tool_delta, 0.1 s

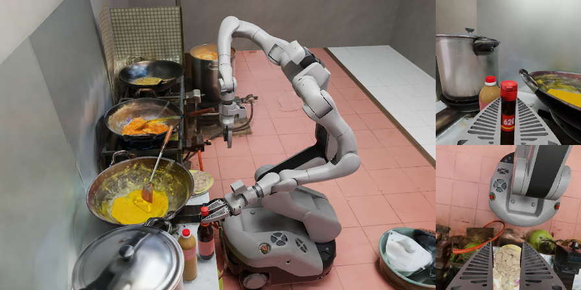R 52 1138 1688, 1 100 0, 25 0 -97, 59. L -58 1138 1134, -88 18 -44, -45 -1 90, 25. Camera 1382, 0 56 83, 100 0 0

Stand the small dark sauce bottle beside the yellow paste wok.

R500500500500500500501 L495503501500501501475
